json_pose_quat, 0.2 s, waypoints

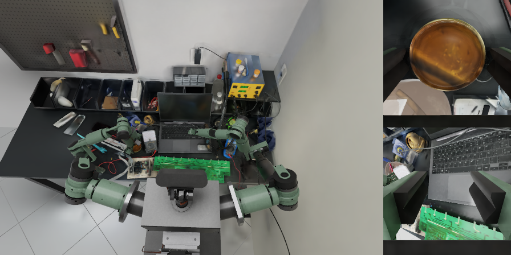R 396 -44 213, 40 56 -73, 11 -82 -56, 44. L 379 337 18, 0 0 -100, -93 37 0, 75. Camera -185 -22 1294, 50 0 -87, 3 -100 2
{"right": {"position": [0.396, -0.044, 0.213], "rotation": [0.301, -0.930, 0.009, -0.210], "gripper": 0.044}, "left": {"position": [0.379, 0.337, 0.018], "rotation": [0.001, -0.560, 0.829, -0.002], "gripper": 0.075}}

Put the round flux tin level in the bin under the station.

{"right": {"rotation": [0.302, -0.930, 0.009, -0.209]}, "left": {"position": [0.378, 0.338, 0.009], "rotation": [0.004, -0.560, 0.829, -0.006]}}
